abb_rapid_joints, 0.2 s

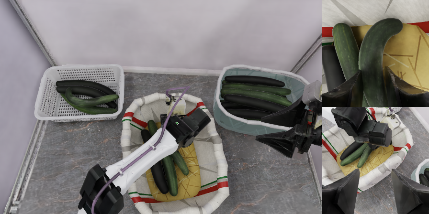R joints -15 85 115 -88 -68 -54, 280 -225 413, 42 85 -31, 89 -45 -3, 50. L joints -49 133 125 -65 -37 -47, 389 -10 116, 59 23 -77, 14 -97 -18, 30. Camera 70 20 888, 49 -1 -87, 0 -100 1
T_ROB_R: MoveAbsJ [-14.8,85.3,115.4,-87.9,-67.9,-54.4], vmax, fine, tool0;
T_ROB_R: g_MoveTo 49.8;
T_ROB_L: MoveAbsJ [-48.5,133.4,124.8,-64.8,-37.0,-47.2], vmax, fine, tool0;
T_ROB_L: g_MoveTo 30.4;

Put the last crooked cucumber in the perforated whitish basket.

T_ROB_R: g_MoveTo 50.6;
T_ROB_L: MoveAbsJ [-48.0,130.6,126.9,-66.5,-36.4,-47.0], vmax, fine, tool0;
T_ROB_L: g_MoveTo 14.0;
